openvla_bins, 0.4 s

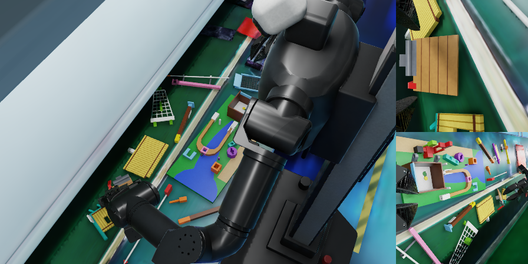R 215 -282 1491, -58 80 15, -70 -59 40, 12. L -263 196 1342, -14 -5 99, -90 43 -11, 91. Camera 1265, 0 -56 -83

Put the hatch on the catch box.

128 128 128 128 128 128 32 127 132 141 128 132 126 254
